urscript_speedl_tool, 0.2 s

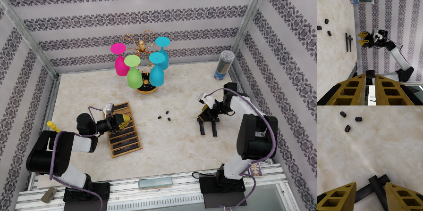R 223 841 478, -56 79 23, 51 11 85, 38. L -145 762 397, 95 2 30, 3 -100 -3, 10. Camera 933, 0 85 53, 100 0 0

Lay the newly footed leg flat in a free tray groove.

speedl(in_tool([-0.066, 0.122, 0.000, 0.46, -0.56, -1.49]), a=5) # right
rq_move(149) # right
speedl(in_tool([-0.001, 0.003, 0.002, 0.00, 0.01, 0.05]), a=5) # left
rq_move(243) # left
